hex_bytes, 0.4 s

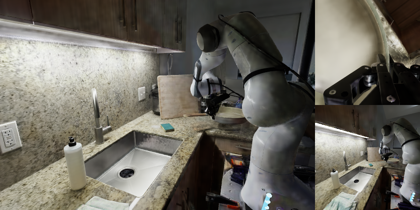R 395 377 1087, 27 96 12, -86 30 -42, 7. Camera 476, 0 25 97, 100 2 0

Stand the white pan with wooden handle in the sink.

7FC7FD800800800800FE9
